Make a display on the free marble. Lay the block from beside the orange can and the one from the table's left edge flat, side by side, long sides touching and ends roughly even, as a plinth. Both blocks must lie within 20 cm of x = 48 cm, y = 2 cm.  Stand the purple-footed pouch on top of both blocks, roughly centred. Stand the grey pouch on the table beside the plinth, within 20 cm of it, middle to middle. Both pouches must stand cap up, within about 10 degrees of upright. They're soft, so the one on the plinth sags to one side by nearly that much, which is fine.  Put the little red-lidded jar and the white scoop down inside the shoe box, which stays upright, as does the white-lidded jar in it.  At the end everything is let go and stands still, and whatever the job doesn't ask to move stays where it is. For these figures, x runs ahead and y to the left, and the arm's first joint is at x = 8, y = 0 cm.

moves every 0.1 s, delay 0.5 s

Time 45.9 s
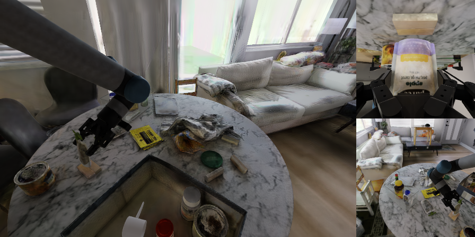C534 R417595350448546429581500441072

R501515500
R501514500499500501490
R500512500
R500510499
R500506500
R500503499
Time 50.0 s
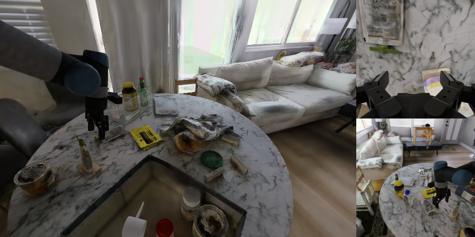C534 R418601376489597480573495432085

R492504516520502482500
R495503510512501489500
R496502505507501494500
R498501502
hold
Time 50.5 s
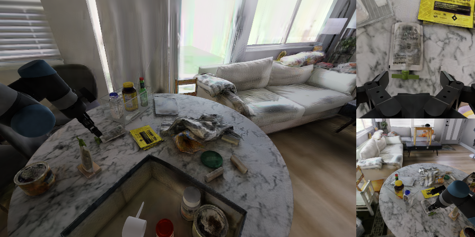C534 R413604387530592524567498426085

hold
hold
hold
R506505505
R512510509
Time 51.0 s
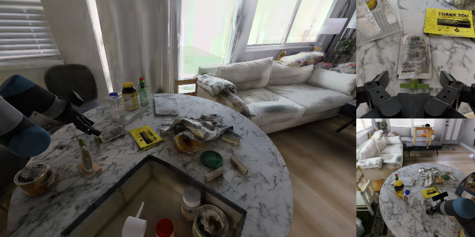C534 R412605391543582537565500424085

R519517516
R522520519
R518522516
R511521510
R504519504
R503517503
R502509502
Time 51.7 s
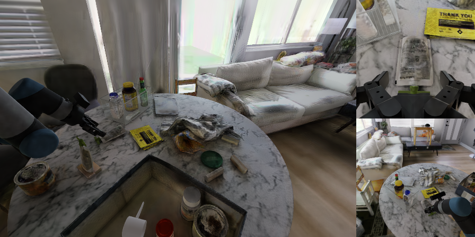C534 R416609394543582537565500424085

R502503502
R502498501501501500460
R502497502501501500460
R502497501500500500460
R501497501500500499460
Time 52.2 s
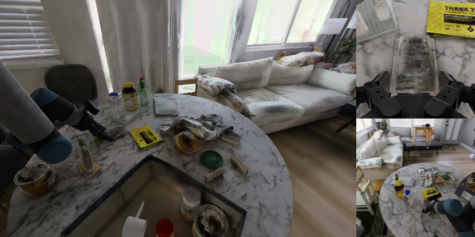C534 R419619397543582537565500424085

R501498501500500499460
R501498501501500500460
R501499501500500500460
hold
hold
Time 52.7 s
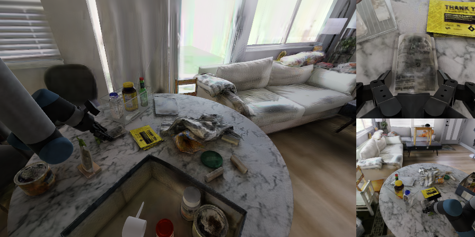C534 R420619397543582537565500424072

hold
hold
R500490499
R499481499
R494474494493499507490
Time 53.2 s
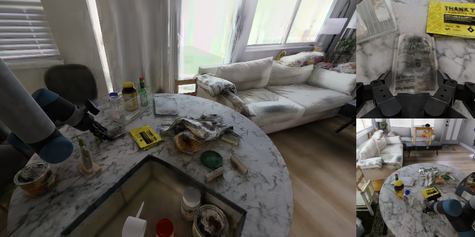C534 R420619398544582537565499424072

R490474490486498513490
R485474484478497520490
R484476483476496522490
R482479481474496524490
R481481480474496524490
R479484478474496524490
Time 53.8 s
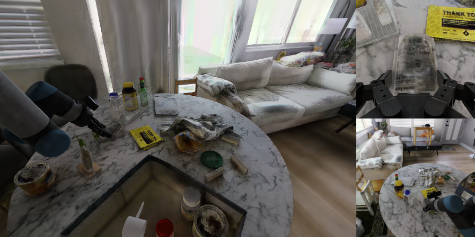C534 R418612396539586533565499424072

R477485476474495524490
R473486472474495524490
R471487468473496524490
R469490467473496524490
R470492468474496524490
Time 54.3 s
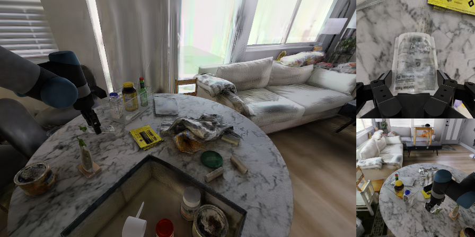C534 R410603388503600496571495430072

R476496475476496523490
R483498481477496521490
R490501490483497515490
R494502494488498511490
R498502499495499505490
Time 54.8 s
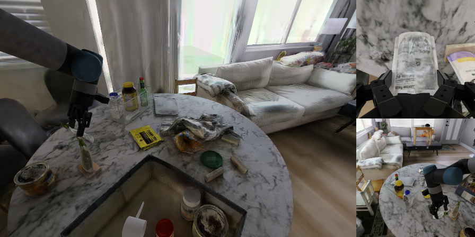C534 R397597374468584455577496437072

R499502500498500502490
hold
hold
hold
hold
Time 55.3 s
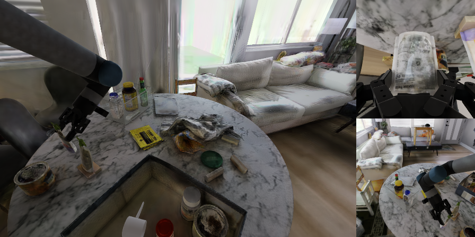C534 R391596367452557434581500441072

R500505499499500501490
R499511499
R499514498498499501490
R499514498
R499511498
R499510499
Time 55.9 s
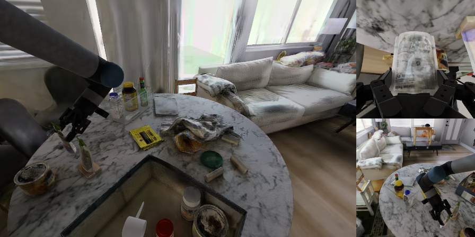C534 R390596367451557434581500441072

R499506499
R499503499
hold
hold
hold
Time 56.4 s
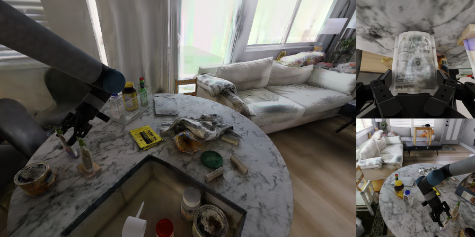C534 R390601367451555432581500442072

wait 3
R500501500500500501514
R500500500500500500513
R500499500500500500513
R500499500500501500507
R504495505
R508491511
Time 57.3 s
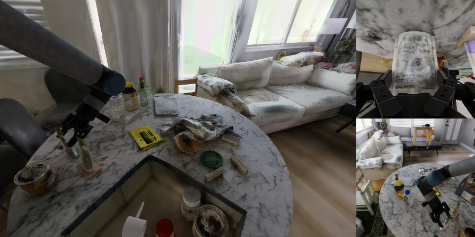C534 R390602367451555432581500442072

R513479518
R515471521
R516465521
R514466519
R511474514
